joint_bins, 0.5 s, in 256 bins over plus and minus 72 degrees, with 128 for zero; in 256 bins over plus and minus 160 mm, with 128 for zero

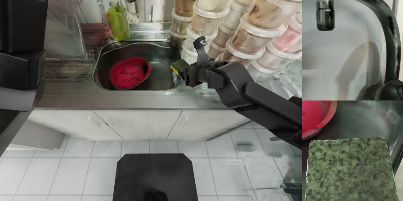R joints -33 39 55 -123 -39 -36 55, 540 -110 69, 71 37 -60, 46 -89 0, 52. L joints 58 -28 -27 108 32 28 -46, 682 201 432, 97 -16 19, -16 -99 1, 69. Torso joints 60. Base. Camera 219 25 398, 49 0 -87, -1 -100 0

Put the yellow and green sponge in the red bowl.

101 96 139 167 116 157 143 102 127 127 128 132 126 130 127 179 128 128 128 128
